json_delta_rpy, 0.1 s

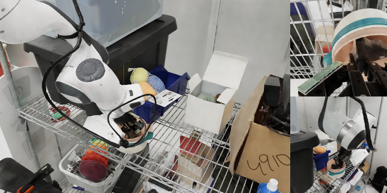R 630 42 74, 47 0 -88, 0 100 0, 16. Camera 84 -394 672, 68 48 -55, 58 -81 0

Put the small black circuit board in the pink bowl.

{"arm": {"grip": 0.39}}
